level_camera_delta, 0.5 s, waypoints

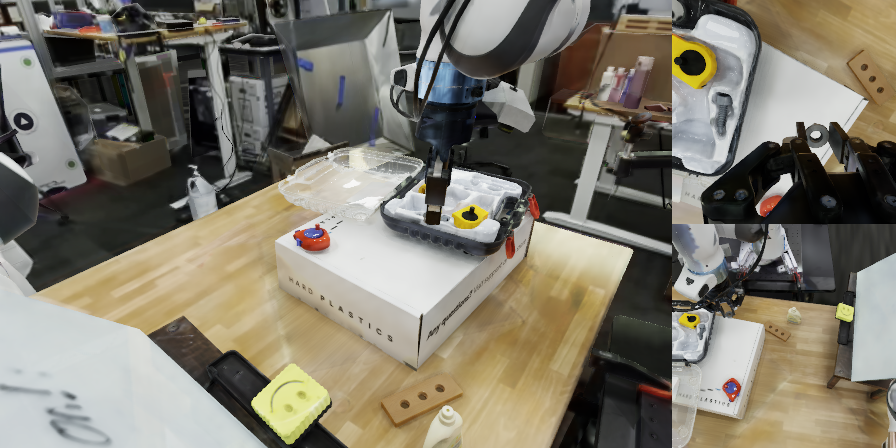R 137 306 566, -2 100 0, -27 -1 -96, 24. Camera 538, -1 50 87, 100 3 0

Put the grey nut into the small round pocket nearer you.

R630507670500502498477
